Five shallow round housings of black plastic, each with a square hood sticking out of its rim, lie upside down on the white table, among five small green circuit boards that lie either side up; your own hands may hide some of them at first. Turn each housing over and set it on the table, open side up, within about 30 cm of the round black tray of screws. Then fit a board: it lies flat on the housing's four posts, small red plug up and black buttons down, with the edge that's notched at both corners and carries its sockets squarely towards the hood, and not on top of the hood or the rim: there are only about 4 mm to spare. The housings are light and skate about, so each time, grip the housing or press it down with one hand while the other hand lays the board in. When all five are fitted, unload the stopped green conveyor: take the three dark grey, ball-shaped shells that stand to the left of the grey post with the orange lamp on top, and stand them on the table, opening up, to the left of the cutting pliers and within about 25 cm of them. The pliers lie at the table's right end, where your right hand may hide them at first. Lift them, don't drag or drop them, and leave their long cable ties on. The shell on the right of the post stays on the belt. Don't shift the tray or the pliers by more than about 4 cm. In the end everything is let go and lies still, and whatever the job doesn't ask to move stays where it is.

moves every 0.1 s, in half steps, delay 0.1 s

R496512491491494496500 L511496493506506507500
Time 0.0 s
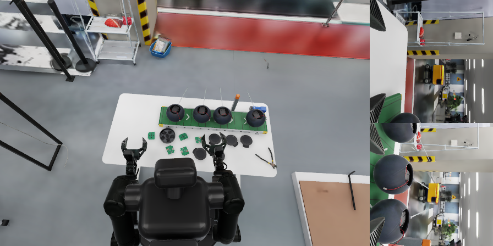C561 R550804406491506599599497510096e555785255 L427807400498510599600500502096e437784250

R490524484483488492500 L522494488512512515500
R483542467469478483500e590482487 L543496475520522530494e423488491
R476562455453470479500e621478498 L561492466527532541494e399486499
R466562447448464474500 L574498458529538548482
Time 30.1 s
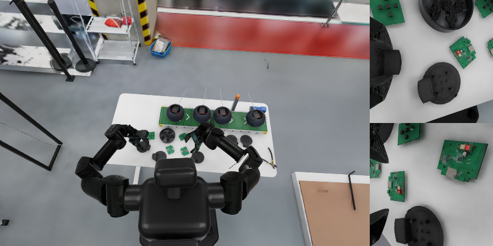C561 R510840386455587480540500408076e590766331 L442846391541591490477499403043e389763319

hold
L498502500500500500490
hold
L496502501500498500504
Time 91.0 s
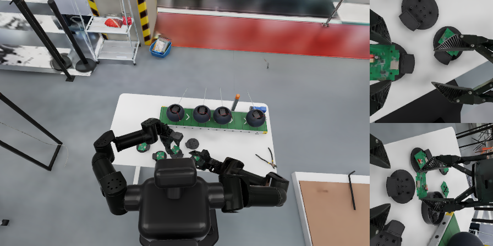C561 R507837370428554544555505583061e615757297 L491837381527595484450499413060e407750345

R486512510505498486500e485522504 L494526501517510518504
R491506504502498493500e491514496 L493514504509504510500
R494498501
R499496502
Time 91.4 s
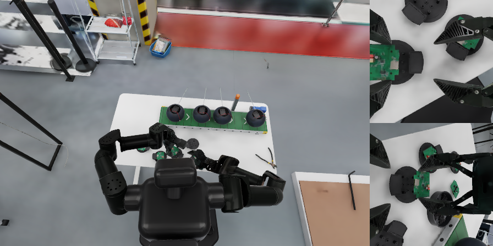C561 R505838372432558545554500584061e612760299 L490841381518598490447501415060e410749347

hold
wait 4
R490510502
R483522506
R478534512
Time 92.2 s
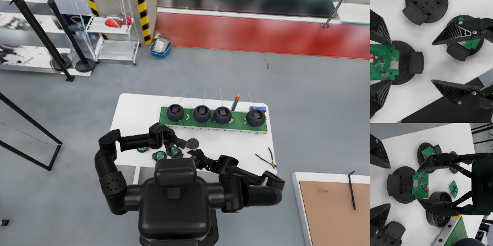C561 R503840372431557544554500584061e611763299 L490841381518598490447501415060e410749347

R473538517500498500500
R479528514500498500492
R486518512502500500492
R496508507502500500476
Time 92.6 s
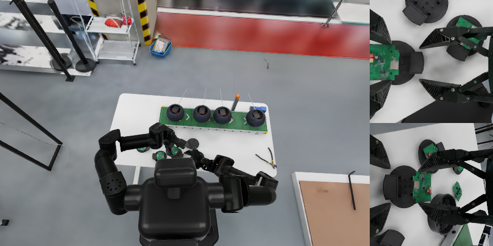C561 R499846375431557544554500584056e606767301 L490841381518598490447501415060e410749347

R500502502500500500480
R503500503500500500486
R502500501500500500492
R503500503502500500492
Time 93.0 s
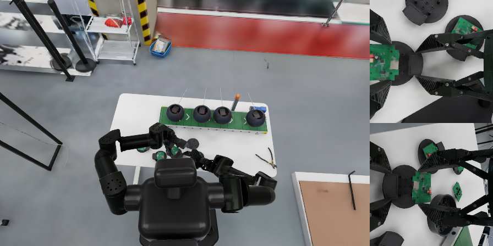C561 R499846374430557544553501585044e606768301 L490841381518598490447501415060e410749347

R503500503502500500492
R504502501
L502500500500500500490
L500500500500500500504
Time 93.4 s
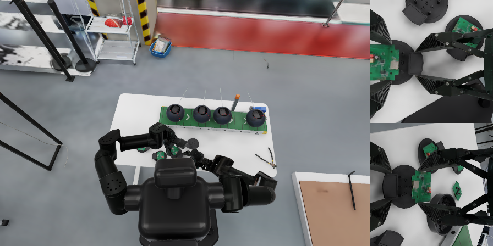C561 R499846375431557544553500584044e606768301 L490841381518598490447501415059e410749347

hold
hold
L504506499502502501500
L505512497502502501490
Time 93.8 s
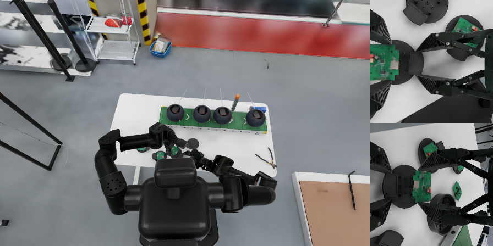C561 R499846375431557544553500585044e606768301 L490841382518598491446502416060e410750347

L510520491505504503490
L512526491505504505504
L513524484
L508520490500502502500
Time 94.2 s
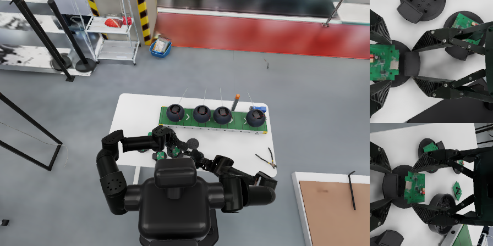C561 R499846375431557544553500585044e606768301 L493845380516599494444504417060e412751348

L503514495
L503508495
L500504498
hold
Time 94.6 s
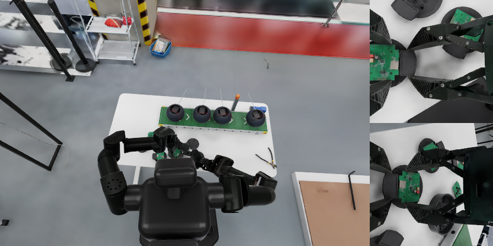C561 R499846375431557544553500585044e606768301 L493847380515599494444503417060e413752348

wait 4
L500502500500500500514
L502500500500500500513
L502500500500500500510
hold
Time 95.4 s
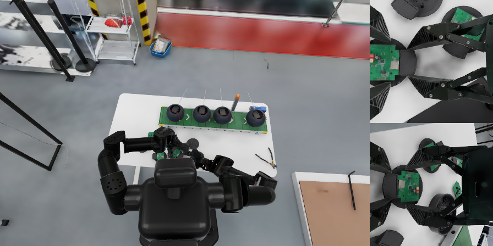C561 R499846375431557544553500585044e606768301 L493847380515599494444503417071e414752347

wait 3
L500498500
hold
R500500500500500500514 L499486502
L495474503
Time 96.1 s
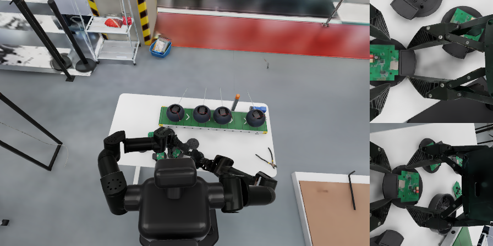C561 R499846375431557544553500585045e606768301 L493846379515599494444503417072e413751348

R500498500500500500510 L481468515500494502500
R502496500 L470470526500488502500
R507482496496500501500 L460480537501482504500
R512470491494500501500 L449490542501478506500
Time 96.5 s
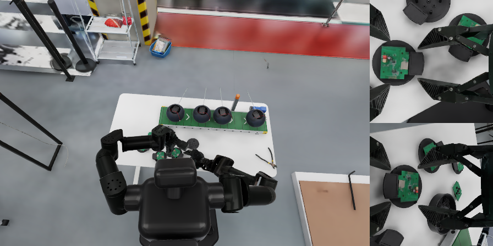C561 R500845374431557543554501584055e607766301 L488841383513599495450502413072e411749348

R506448492480496509508 L445494545501478506500
R498436490465492515508 L444494545501476506500
R488420511454492520511 L445494545501476506500
R478416512442490525508 L445494545499476504500
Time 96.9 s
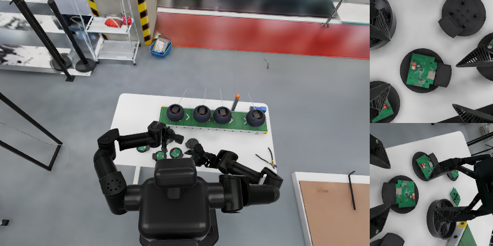C561 R499834369423559523548530583063e609762306 L477841392510600498465501406072e408748347

R475412523443490527508 L444494547499476504500
R475414523443490527505 L442494548501476506500
R474416521441492528505 L445496545501476506500
R472416520441492528500e439512576 L445496545500476506500
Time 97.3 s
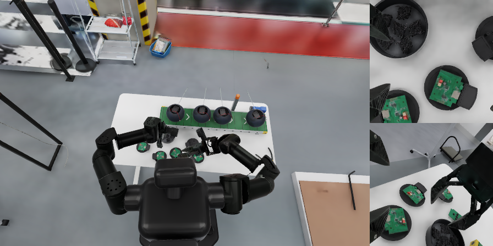C561 R495818370412546491531573561071e603762320 L466840401506600499481500402072e407747347

R471418518439490528500e431510578 L445494545500476506505
R471416518437490529500 L448492546501478506505
R473424515440492526500 L451494543501478504500
R474428513444492525500 L453494541501478504500
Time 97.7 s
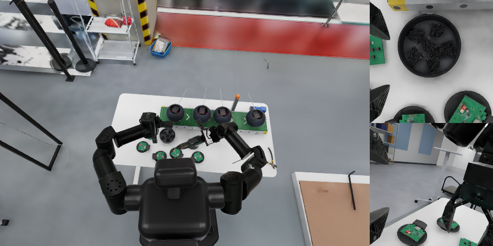C561 R490801371407517469510597522072e590762334 L455840410502600500497500400076e408746348

R480448509459492517500 L466494529501484504500
R484466508474494511500 L480494520500490502500
R491484504487498505500 L492496510
R496498501e500488508 L497496505
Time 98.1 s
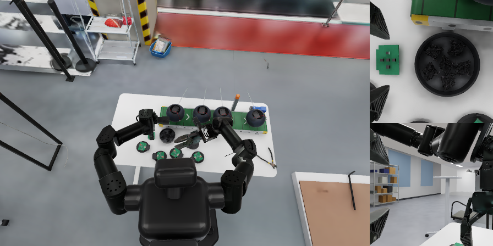C561 R487793372407500463500600500072e581760342 L450840414500600501505501400076e409746349

Re505488505
hold
hold
R500496500
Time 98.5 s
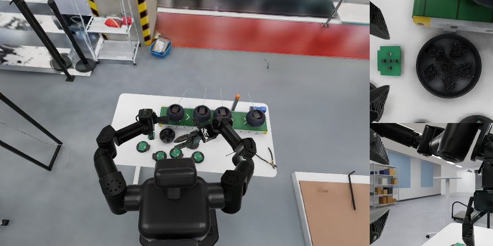C561 R487793372407500463500600500072e581759343 L450839414500600501505501400076e409745349

hold
hold
hold
hold
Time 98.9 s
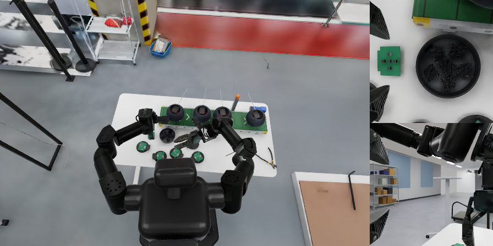C561 R487793372407500463500600500072e581759343 L450839414500600501505501400076e410746349

L500512500
L500524502
L498542500
L496554501498502500500
L496546499
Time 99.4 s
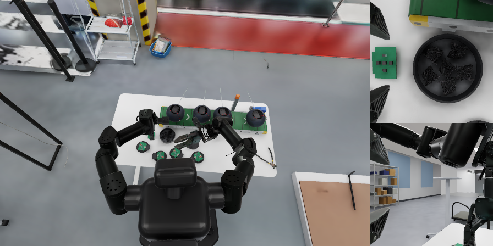C561 R487793372407500463500600500072e581759343 L450846415501600500504500400076e412748349

L496532499
L498516499500500500476
L497508497500500500476
L498504499500500502482
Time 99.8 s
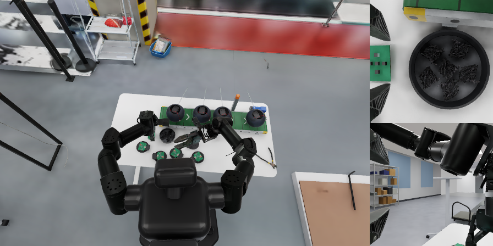C561 R487793372407500463500600500072e581759343 L450849415501600500504500400060e414750349

L498502499500500502493
L498502499500500502493
L498504499500500500493
L496502499
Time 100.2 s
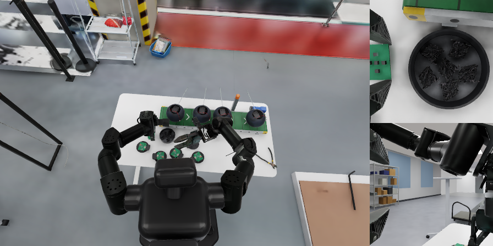C561 R487793372407500463500600500072e581759343 L450849415500600500504500400060e414750349

hold
hold
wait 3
R504500501501498496500 L501488498502500500490
R508498500502496493500 L503476495506500499490
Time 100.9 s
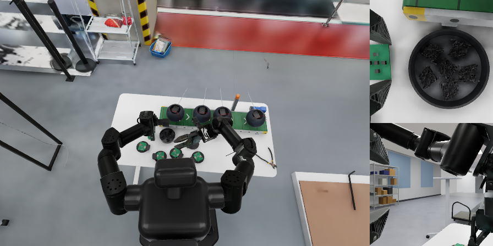C561 R487793372407501462501600500072e581758344 L450849415500600500504500400060e411750347

R517494502505492486500 L524450481521504493504
R523496500507490480500 L544430470536506487500
R526492504511488477500e513444528 L569426447550510479500
R530490503509488477500e512436530 L582426434560512474500
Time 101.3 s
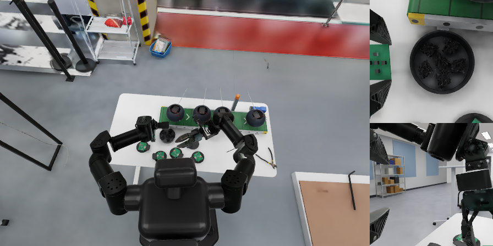C561 R491792372411514457513599505072e582752347 L456837411508596527503527404060e399751338

R533496502510486473500 L586430418560514474500
R531494500508486473500 L584430418561512474500
R525492502509488477500 L583432415559512472500
R523492502509490477500 L579436414558512475500
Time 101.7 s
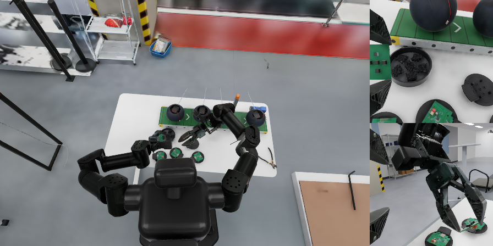C561 R497791372420533450531594513072e583742352 L472820398527568568505569428060e387760320

R519494501506492482500e498448517 L577440414558512475500
R517498504505494488500 L579444412556512475500
R510502499500496494500 L575446413556512477500
L578446416558512477500e527548444
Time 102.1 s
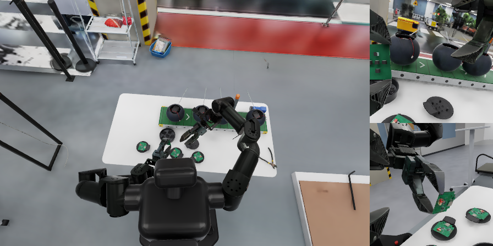C561 R501790372425541448538591517072e582734355 L487803383541523588516593468060e387768305

Re503478503 L573450423554510478500e538550453
Re503472505 L568454429550510479500
R506504499 L551464450538508486500
L535480466525504492500
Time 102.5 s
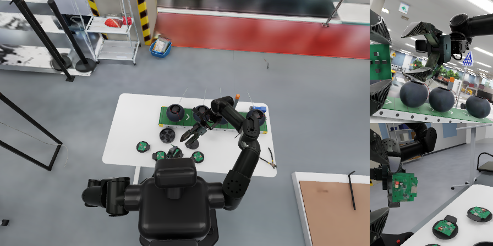C561 R501790372426542447539591517072e582732355 L499792369548483586529596503060e393776298

L519488485513502495500
Re504482501 L509500496
Re504482501
L502496501
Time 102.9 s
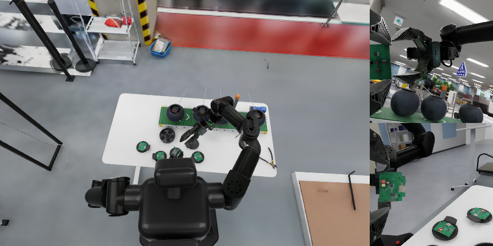C561 R501790372426542447539591517072e582731356 L501791367548478585531595508060e396778297

L502496501
L502496501
hold
hold
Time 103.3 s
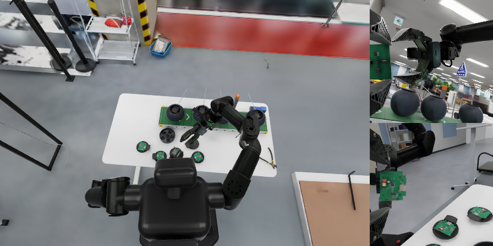C561 R500790372426541447539591517072e582730356 L501791367548478585531595508060e396778297

hold
hold
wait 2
R490504494
R482508488
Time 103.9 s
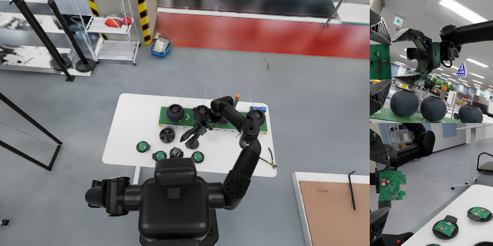C561 R500790372426542448539591517072e582730356 L502791367548477585531595508060e396778298

R474516478
R466522472e502498500
R473518476500500502500e502490501
R489516482
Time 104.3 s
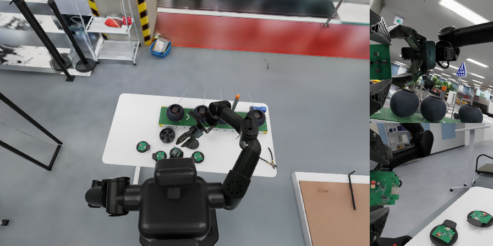C561 R493793367425541448538591517072e582731355 L502791367548477585531595508060e396778298

R496506493501498498479
R500502498500500498479
R500500500500500500483
R500500498500500500493e499490502
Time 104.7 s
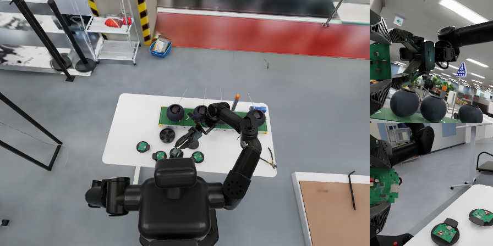C561 R493794367426542448539591517060e583729356 L502791368548477585531595508060e396778298

R500500498500500500493e497490503
R500500498500498500493
hold
hold
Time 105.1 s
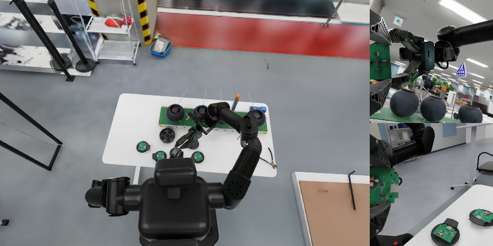C561 R493794367426542448539591518060e582729356 L502791367548477585531595508060e396778298

hold
hold
hold
hold
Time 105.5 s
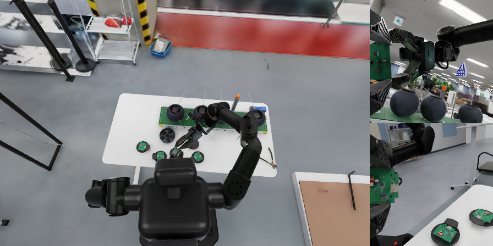C561 R493794367426542448539591517060e582729356 L502791367548477585531595508060e396778298

L500500500500500500514
L500500500500500500511
R501500504 L496502493500500500513
R504500507 L492504485500500500507
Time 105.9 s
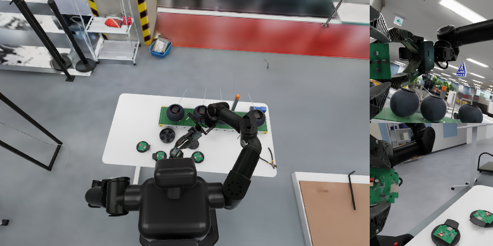C561 R493794366426541447538591517060e582728356 L502790367548477585532595508070e395777297

R515514519512492499490e491482506 L487522481490500501500
R524526529523484500490e487480507 L482534480479502499500
R532542535535474501490 L492550500460504496500
R537556538546468503490 L500560525445504495500
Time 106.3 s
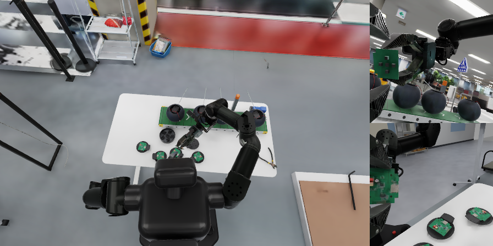C561 R498800372431549447534587537060e580726357 L500798365549491587533594491074e393776296

R539560538548464502490 L505552544443504494495
R540562537548464502490 L507550552440504493495
R543564539550464502490 L508548556440504493492
R543564539548464502490 L506546556440504493494
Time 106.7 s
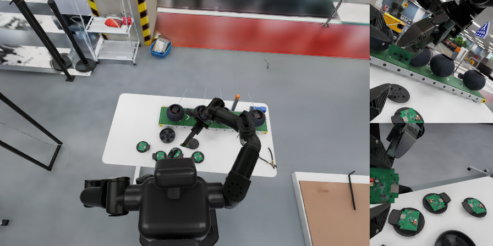C561 R505813381445568452516566574060e581726357 L502813372553530579535577447069e391773300

R543564539548464502490 L505546559440504493493
R543566539548466502490 L508544562442504492500e525510535
R544566536548466500490 L506546564443502494500e538516544
R544566536548464500490 L504550563441500495500
